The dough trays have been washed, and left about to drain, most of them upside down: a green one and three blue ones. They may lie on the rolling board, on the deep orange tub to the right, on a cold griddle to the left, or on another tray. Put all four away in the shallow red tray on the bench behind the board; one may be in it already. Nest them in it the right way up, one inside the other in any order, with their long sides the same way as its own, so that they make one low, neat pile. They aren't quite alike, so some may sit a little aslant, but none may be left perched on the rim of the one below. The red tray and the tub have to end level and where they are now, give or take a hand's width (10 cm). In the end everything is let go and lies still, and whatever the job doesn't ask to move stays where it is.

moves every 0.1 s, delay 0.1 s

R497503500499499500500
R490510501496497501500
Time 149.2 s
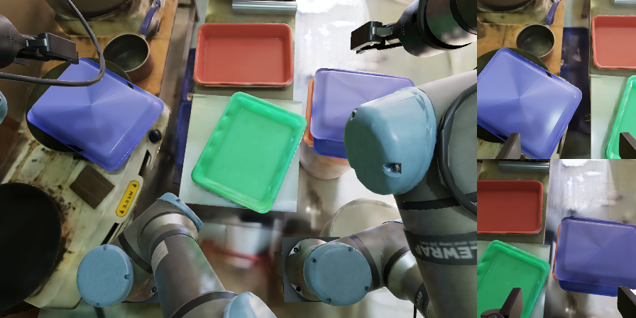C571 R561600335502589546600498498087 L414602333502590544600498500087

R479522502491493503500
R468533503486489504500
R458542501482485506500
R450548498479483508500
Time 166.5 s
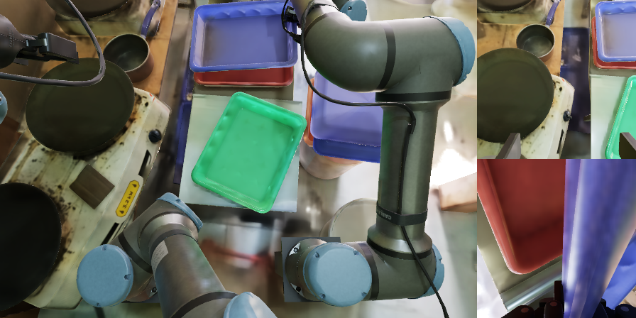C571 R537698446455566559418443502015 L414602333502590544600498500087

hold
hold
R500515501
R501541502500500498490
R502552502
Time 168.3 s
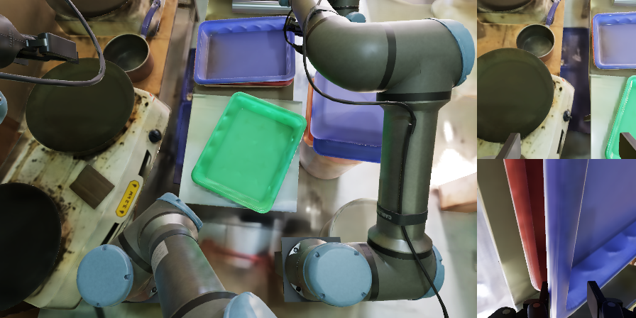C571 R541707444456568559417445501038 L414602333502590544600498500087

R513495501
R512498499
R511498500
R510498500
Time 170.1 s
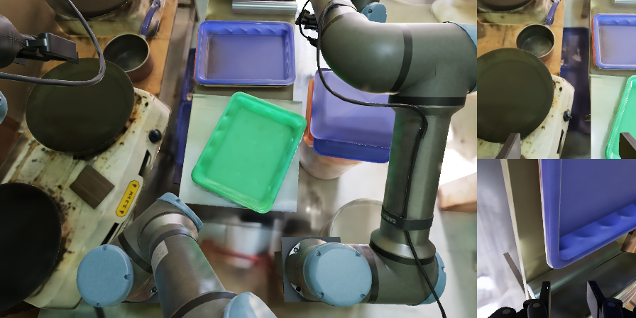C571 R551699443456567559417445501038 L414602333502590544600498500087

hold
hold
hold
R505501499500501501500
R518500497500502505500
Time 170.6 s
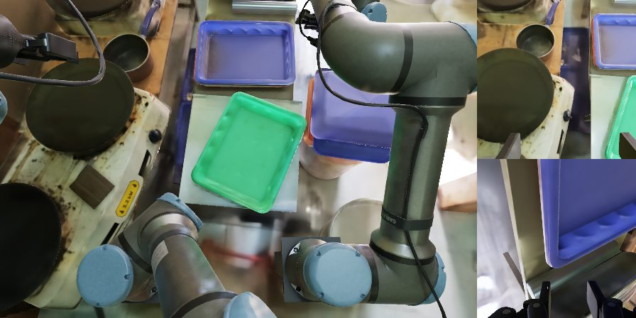C571 R551699443456567559417445501038 L414602333502590544600498500087

R538498493501503510500
R557495487502504515500
R573495479502505518500
R584493470503506520500
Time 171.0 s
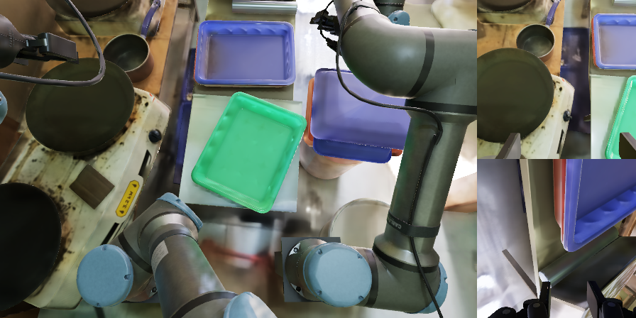C571 R566697440450560563425434503038 L414602333502590544600498500087

R592490460505506521500
R595487450506506522500
R595485440507505522500
R590484434508504520500
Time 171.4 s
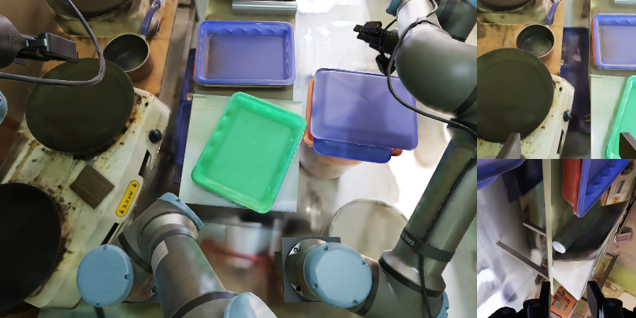C571 R595692428442543569443418503038 L414602333502590544600498500087

R582484430508504518500
R570486431507503515500
R556489437506502512500
R541492450505501509500
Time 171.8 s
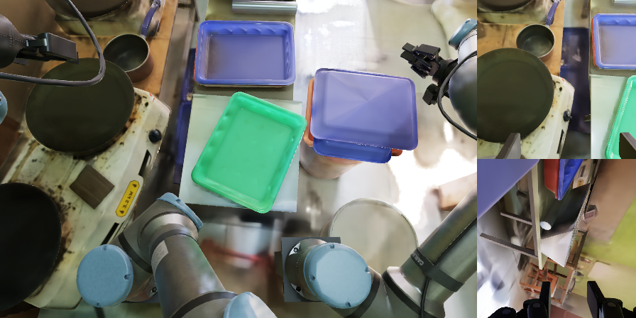C571 R629685400438519576465406495038 L414602333502590544600498500087

R524496468504501506500
R510500485501500503500
R502501496
hold
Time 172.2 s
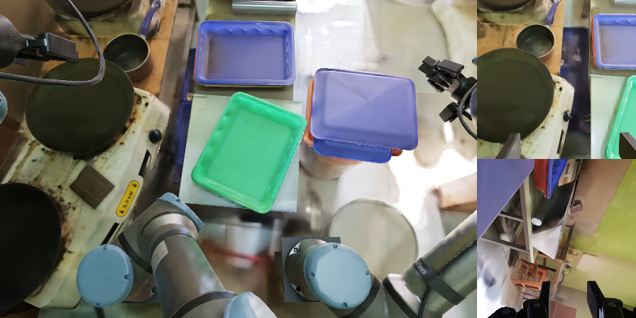C571 R637683389437512577472404492038 L414602333502590544600498500087

R500502500
R500502500
R500502500
hold
hold
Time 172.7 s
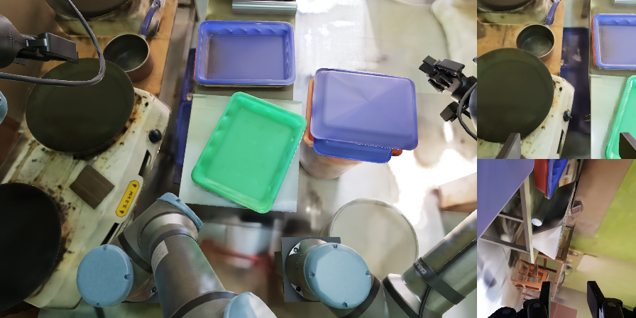C571 R638683389437512577472404492038 L414602333502590544600498500087

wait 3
R501500500502499502500
R503499500503497504500
R505500499504495507500
R506501497504493508500
R507504493503491509500
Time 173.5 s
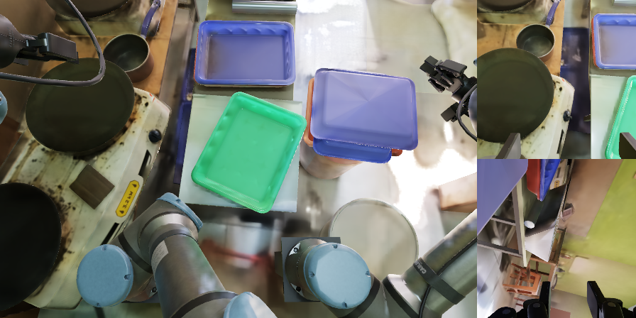C571 R639683389433505574478403487038 L414602333502590544600498500087

R507508489502488508500
R508513486501486507500
R508519482500484505500
R510526478497483503500
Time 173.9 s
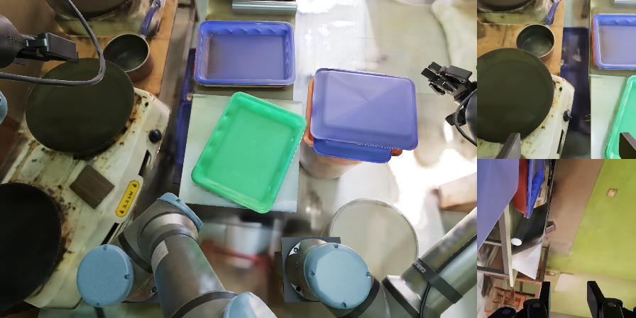C571 R641686385422496563490402482038 L414602333502590544600498500087

R511532475495483500500
R513537473492483498500
R514541474491484496500
R516544475490486494500
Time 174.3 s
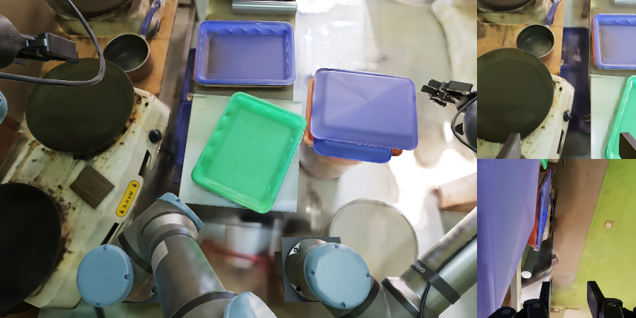C571 R646698376410500544494401488038 L414602333502590544600498500087

R517543477490489492500
R518539480490491492500
R516534484491493493500
R513527488493495494500
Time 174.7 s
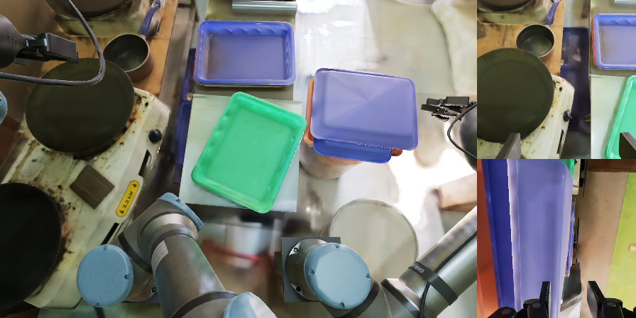C571 R652713368406513530486401499038 L414602333502590544600498500087

R508517493496498496500
R504507497
hold
hold
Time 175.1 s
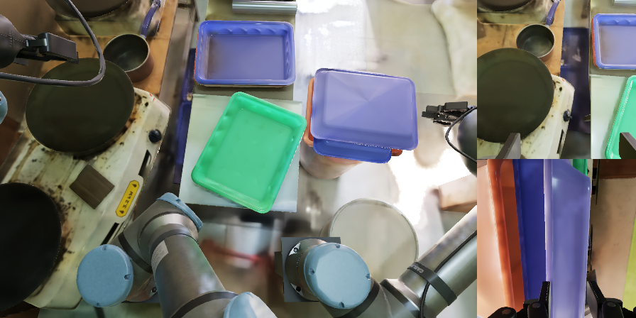C571 R655719366405519527481402503038 L414602333502590544600498500087

hold
hold
R494501502500500500532
R490501503500500500532
R491499504500500500531
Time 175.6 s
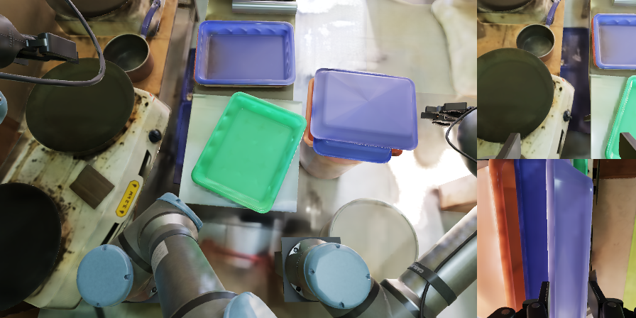C571 R653720365405519527481402504046 L414602333502590544600498500087

R492497504500500500517
R491498504
R489499505
R491499505
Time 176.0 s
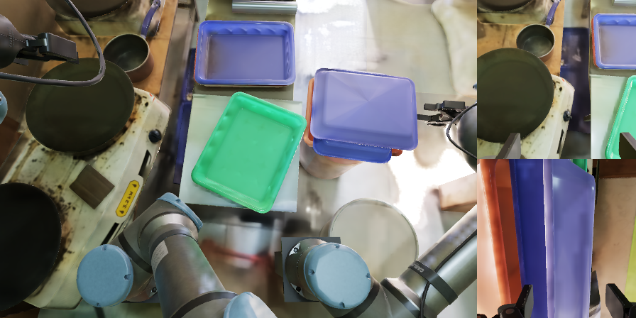C571 R650720366405519526482402504070 L414602333502590544600498500087

R492498505
R493498504
R494498504
R494498503
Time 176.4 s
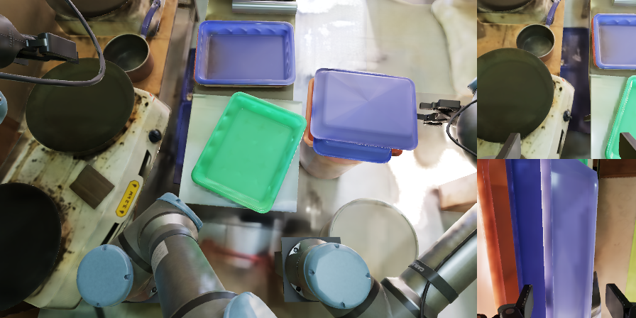C571 R647721367405519526482402504070 L414602333502590544600498500087

R494497503
R495498503
R496498504
R496498503
